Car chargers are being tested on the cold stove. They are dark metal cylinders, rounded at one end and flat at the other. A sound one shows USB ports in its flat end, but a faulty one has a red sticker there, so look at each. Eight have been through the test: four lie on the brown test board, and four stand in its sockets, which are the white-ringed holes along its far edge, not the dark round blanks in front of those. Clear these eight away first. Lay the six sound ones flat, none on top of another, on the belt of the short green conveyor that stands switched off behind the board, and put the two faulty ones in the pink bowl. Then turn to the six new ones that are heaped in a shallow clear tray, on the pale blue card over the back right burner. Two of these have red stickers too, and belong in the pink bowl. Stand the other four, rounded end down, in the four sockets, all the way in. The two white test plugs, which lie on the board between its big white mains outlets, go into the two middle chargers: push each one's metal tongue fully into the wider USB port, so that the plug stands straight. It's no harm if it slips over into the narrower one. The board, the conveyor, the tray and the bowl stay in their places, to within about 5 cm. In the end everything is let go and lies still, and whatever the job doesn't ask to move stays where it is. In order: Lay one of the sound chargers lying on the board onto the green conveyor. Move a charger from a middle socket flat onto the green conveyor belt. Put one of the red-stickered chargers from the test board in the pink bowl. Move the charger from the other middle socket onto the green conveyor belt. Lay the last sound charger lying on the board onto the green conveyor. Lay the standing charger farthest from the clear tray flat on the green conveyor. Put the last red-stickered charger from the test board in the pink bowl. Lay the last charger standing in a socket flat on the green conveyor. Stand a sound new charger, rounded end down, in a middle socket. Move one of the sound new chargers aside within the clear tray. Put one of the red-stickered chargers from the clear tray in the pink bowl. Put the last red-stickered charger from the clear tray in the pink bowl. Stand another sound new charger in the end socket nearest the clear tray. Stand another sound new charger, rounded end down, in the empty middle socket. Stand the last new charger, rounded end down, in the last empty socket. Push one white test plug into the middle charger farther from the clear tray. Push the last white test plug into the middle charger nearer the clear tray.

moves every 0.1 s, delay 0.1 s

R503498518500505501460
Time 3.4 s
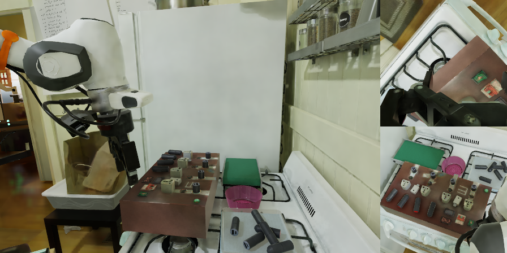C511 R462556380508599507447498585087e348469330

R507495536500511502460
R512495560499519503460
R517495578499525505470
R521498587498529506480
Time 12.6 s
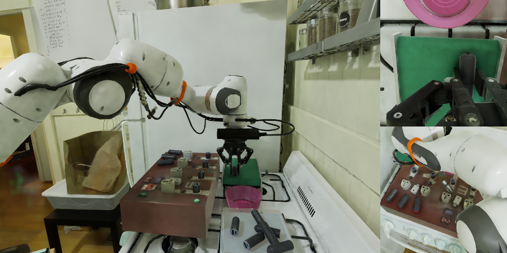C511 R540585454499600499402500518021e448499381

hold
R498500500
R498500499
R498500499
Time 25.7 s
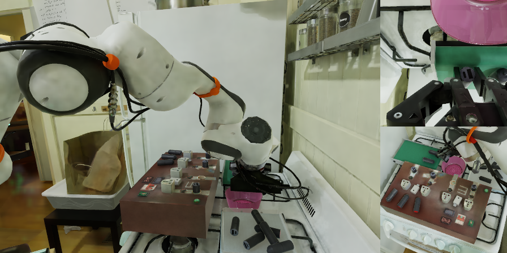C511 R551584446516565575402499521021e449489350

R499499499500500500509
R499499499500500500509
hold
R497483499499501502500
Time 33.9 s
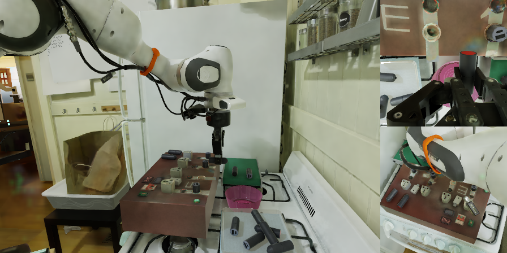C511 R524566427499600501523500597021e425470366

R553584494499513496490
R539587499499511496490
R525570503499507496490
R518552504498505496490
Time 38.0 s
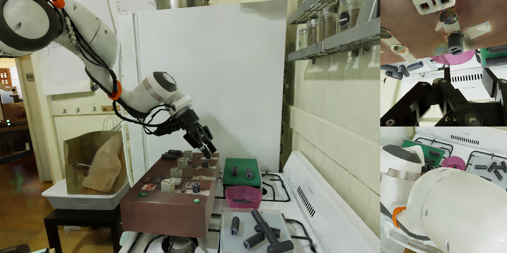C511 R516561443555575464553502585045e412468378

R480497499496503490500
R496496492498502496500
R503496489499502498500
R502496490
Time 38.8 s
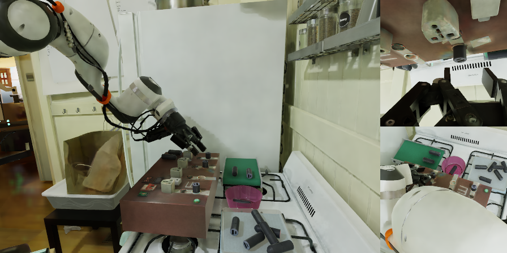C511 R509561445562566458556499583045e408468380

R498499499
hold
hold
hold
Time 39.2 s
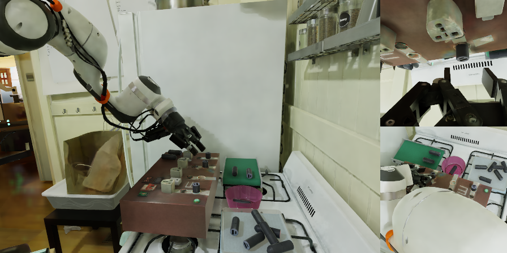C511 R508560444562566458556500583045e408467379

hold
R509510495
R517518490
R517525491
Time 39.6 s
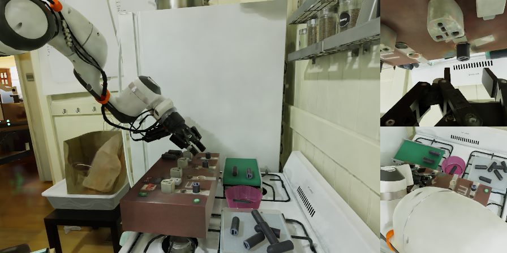C511 R509561443562566458556500583045e408467379

R515530496
R511529503
R508527506
R507519508
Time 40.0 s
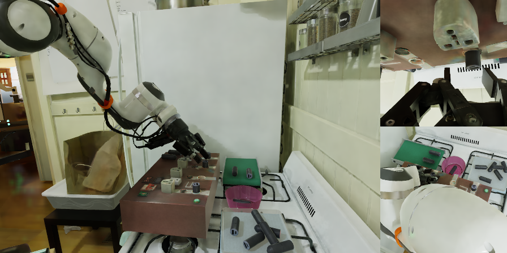C511 R511566439562565456557501582045e410468379

R506513508
R507509508502499501460
R507507508502499501460
R507507508502499501460
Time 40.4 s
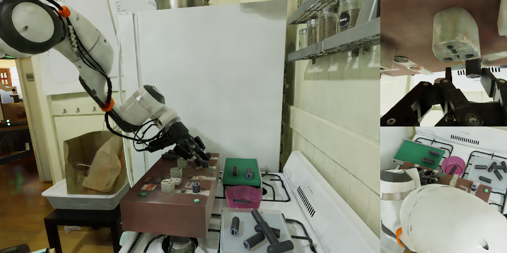C511 R512568439562565457557501582037e411469380

R505507505501499501469
R503503501500500501479
R502499500500500501480
R502491500500500501480
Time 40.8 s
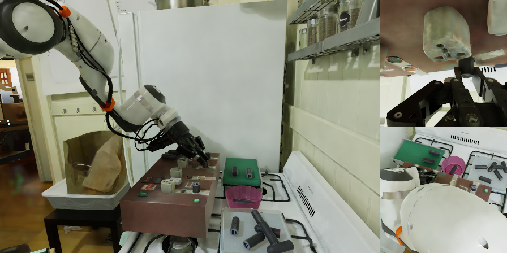C511 R512568441563566458556499583020e411469380

R502483500500500501480
R502475500
R502466500
R502460500
R502454500
R502461500
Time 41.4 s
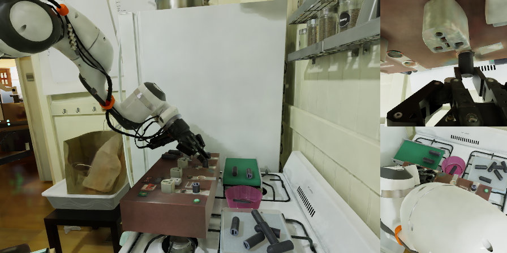C511 R513565441562566458556499583021e410468379

R501470501
R500480501
R499487501
R497491501
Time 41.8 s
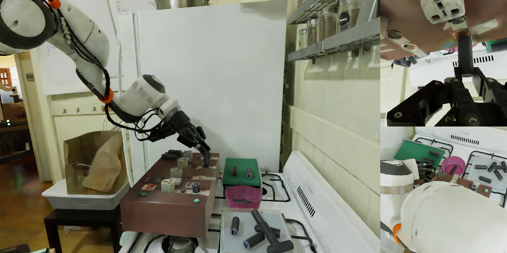C511 R514559441563566459556498583020e408467377

R497491501
R497492501
R497494501
R498496500
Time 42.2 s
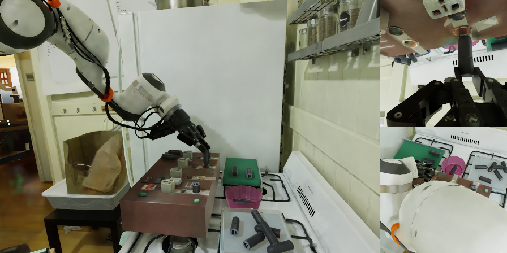C511 R514557441562566459556499583020e408467377

R499499500
R499500499
hold
hold
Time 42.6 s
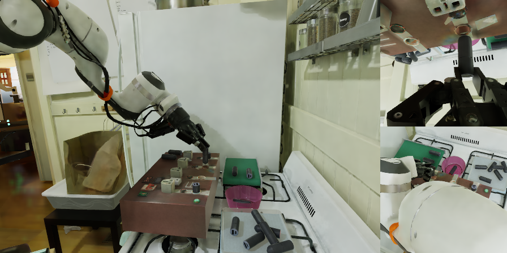C511 R513556441562566458556500583020e408466377

R507496509509503501490
R515490518519506502490
R525490531531510503490
R534492539539513504490
R538498542542516506490
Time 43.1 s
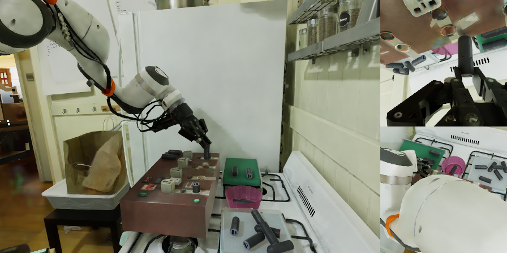C511 R516554446557575467561488578020e409466376

R540503543543517507490
R540510545543519509490
R540515546542521510490
R539519546541522513490
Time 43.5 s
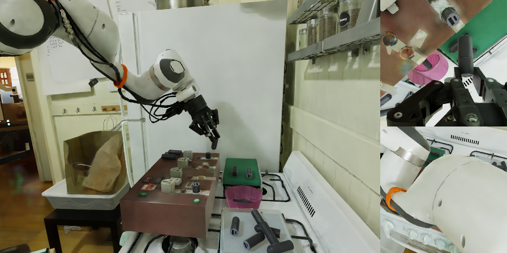C511 R524552456546589494574466557020e414468375

R539520546541522515490
R538522546540522517490
R539523545539522518490
R539528543537521520490
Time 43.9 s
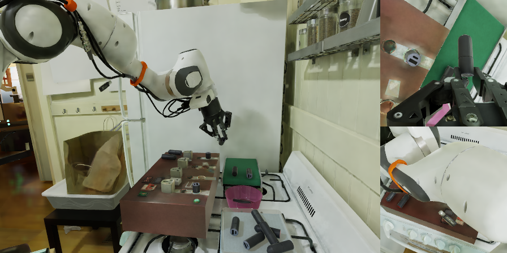C511 R532557467533592522589462524020e423473377

R539532541536520522490
R537539537534519523490
R536545533533518523490
R531547525527516520490
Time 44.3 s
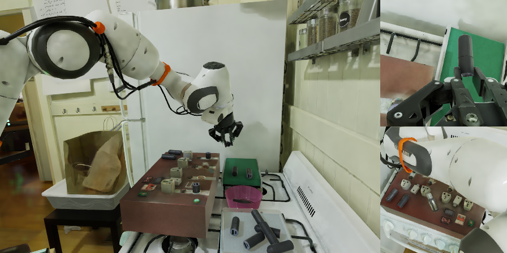C511 R539566477518586548598481497020e435482377

R526547518522513516490
R521539512514510510490
R517530508509507505490
R514520506506505502490
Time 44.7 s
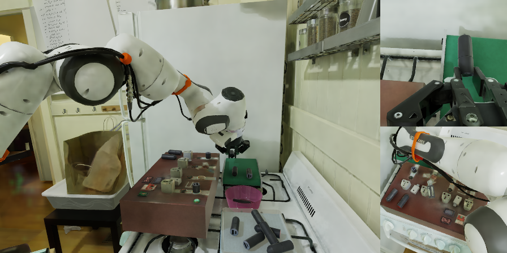C511 R543580481510578562599498485020e445492377

R512514504504504501490
R511508502504504500490
R512505500503504500490
R511503499503504500490
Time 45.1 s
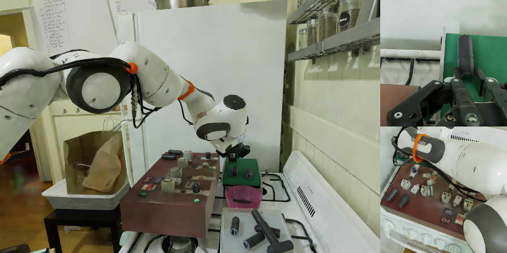C511 R543583483510577563599500485020e447495377

R511503498503504500490
R511503498503504500490
R511504498503504500490
R509504498502503501490
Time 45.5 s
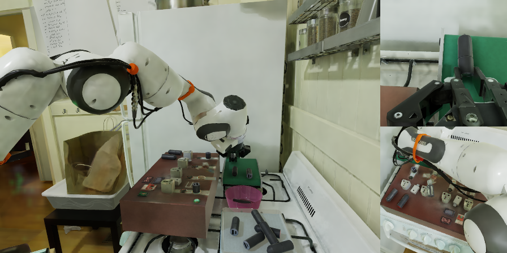C511 R544583483511576564599500484020e447495377

R506503499
R504501500
R501499502
hold
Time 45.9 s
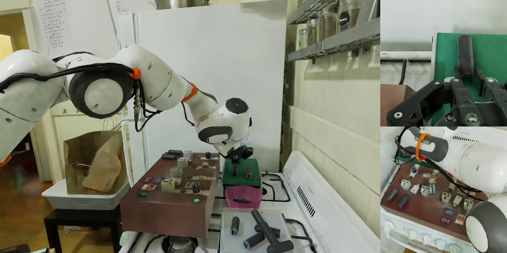C511 R546584482512575565598501482020e449497376

hold
hold
hold
hold
R499500499499501500514
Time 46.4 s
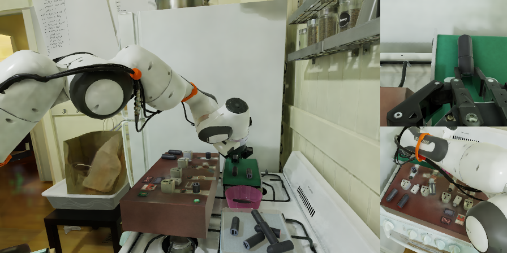C511 R546584483512575565598501482020e449497376

R499500499499501500510
R499500499499501500510
hold
R498484498498499499500
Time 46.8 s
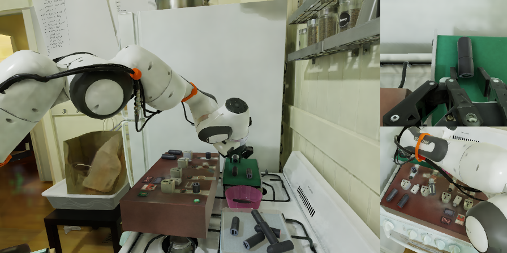C511 R546584483512575565598501481030e448497376

R498468497497497498500
R486455496492489496500
R472448493487481494500
R458453490484474493500
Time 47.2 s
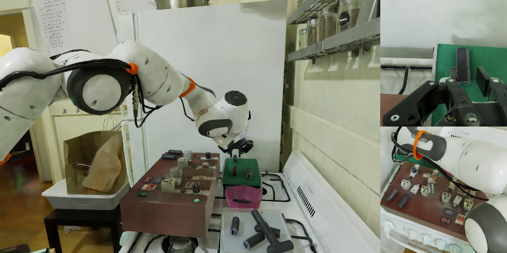C511 R546577484512575565599497486030e447494377

R450462487482471493500
R446474485482468493514
R445483483482466492514
R445490481483464493511
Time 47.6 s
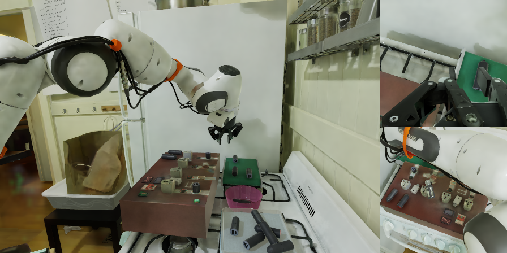C511 R533564485501584555599490513038e440486377

R444493480484463494500
R444494480485463496500
R444494481487462497500
R444494482489462498500
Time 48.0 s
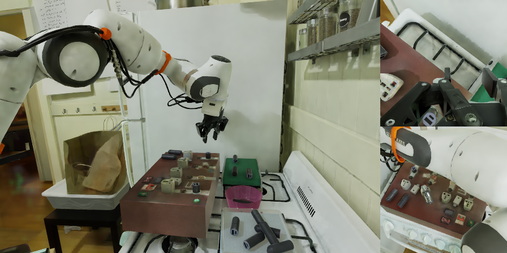C511 R518561484489591541588489547044e436483377

R444494483490461499500
R443495483491461500500
R441496484492461501500
R444498484493463502500
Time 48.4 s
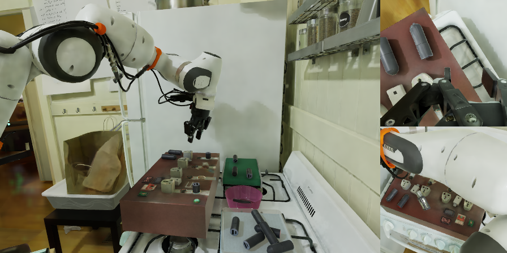C511 R501560482477593527566494575044e433480378

R446500484494465503500
R464501485496475502500
R480500485497484501500
R492499485498491500500
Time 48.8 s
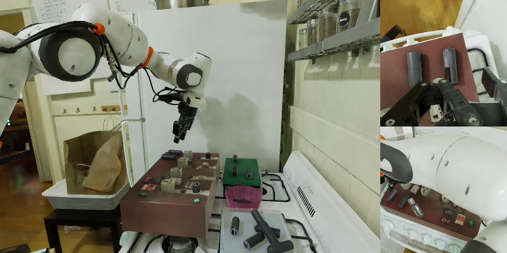C511 R487560483469594517543498590044e431480380

R496499484498493500500
R497499485498494500500
R497499485498494500500
R498499487498496500500
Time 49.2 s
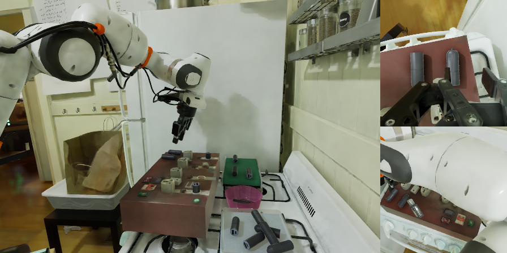C511 R486560481468594515539499592044e431480380

R498498491
R497499494
R497500498
R498500499
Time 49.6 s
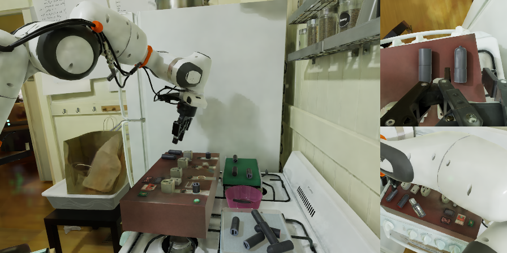C511 R486560479468594513537500593044e430479379

R499501501
hold
hold
R502500501
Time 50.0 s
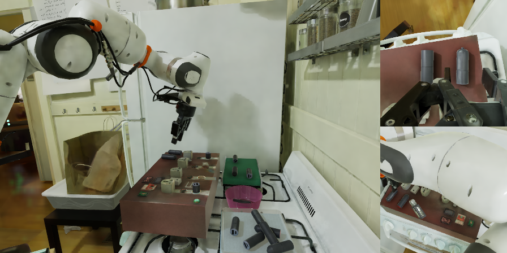C511 R485560478468594512536501593044e430478379

R502500502
R501500502
R501500502
R501500502
R501500502
R496513505
R492526508
R491533508
R492536507
R496530506
R499524505
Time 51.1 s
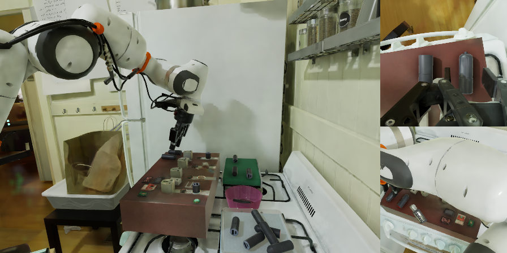C511 R482567479467594512536501593044e430479379

R501516504
R502510504
R503506504501499499460
R503505505501499499460
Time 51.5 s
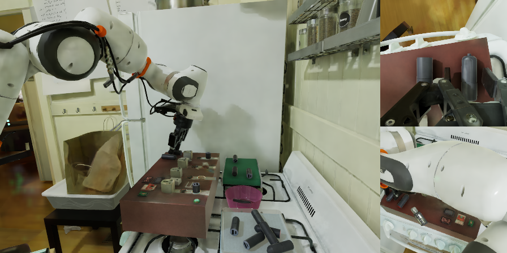C511 R481571479467594512537501593043e430479379

R503504505501499499460
R503504504501500499469
R502497502500500500479
R501491501500500500479
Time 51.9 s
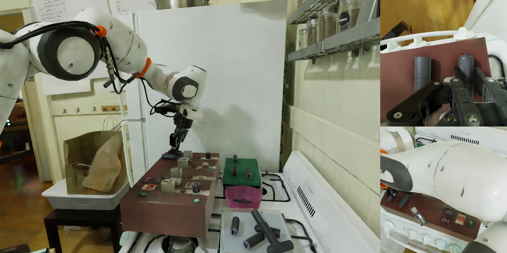C511 R482571480468594512536500593021e430479379

R501478501500500500480
R502465502
R501466501
R498473498
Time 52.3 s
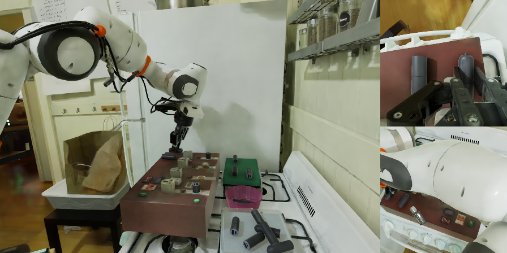C511 R483568481469594514536498593021e430479380

R496482496
R495488495498500502490
R495490495498500502490
R495490495498500502490
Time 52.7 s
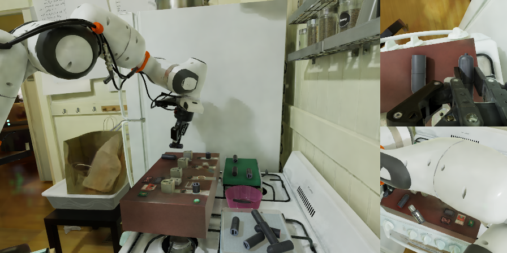C511 R483564481469594514536498593021e430478379

R497491496
R498493497
R498496499
R498498500
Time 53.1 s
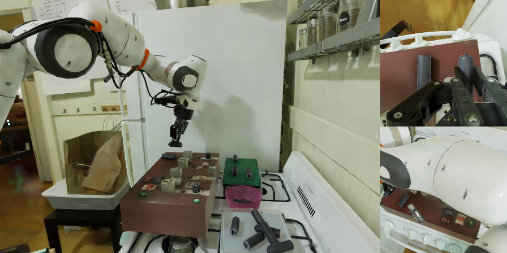C511 R483562480469594512535500594021e429478379

R498500501
R498501501
hold
hold
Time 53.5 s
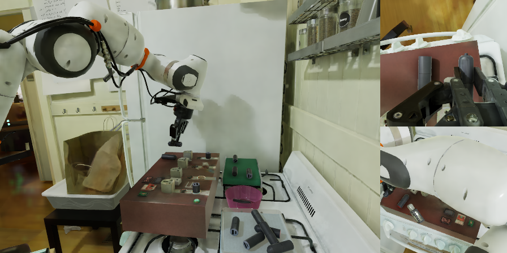C511 R482562480468594512535500594021e429478379

hold
R513495498499508499490
R527490497498516498490
R545488495497524497490
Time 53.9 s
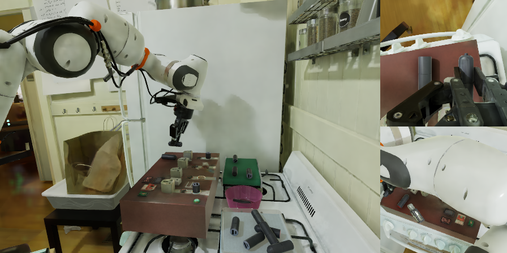C511 R484562480468594513539501592021e429478379

R557489495497530496490
R562494496498534496490
R563500499499536496490
R563507502501537496490
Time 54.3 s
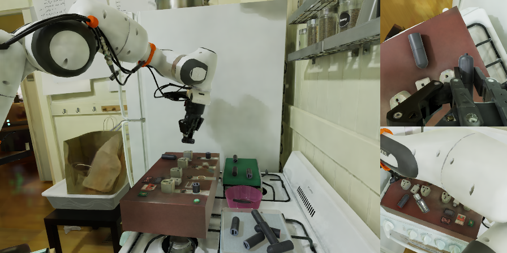C511 R498558475476596517565503576021e430478378

R563512505502537496490
R563516505503538497490
R562517505504538498490
R562521505505538499490
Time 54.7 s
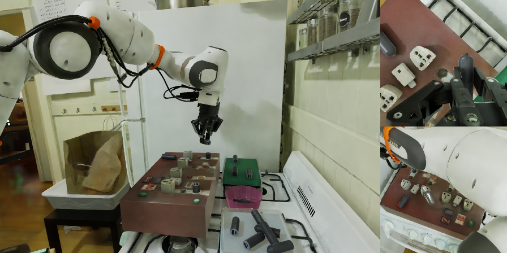C511 R516559472487596524589501546021e433480378

R562523505505537499490
R561531505506536500490
R561538506507536500490
R550550507507532500490
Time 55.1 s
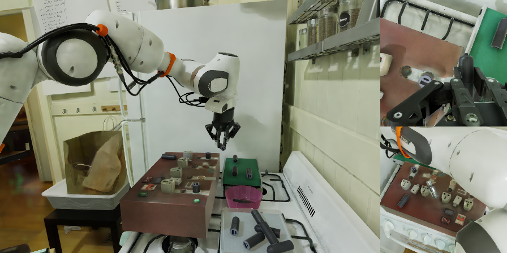C511 R532565469498595530600500509021e437485379

R540559508507527500490
R525553509505518500490
R514545509504510499490
R507528507502505499490
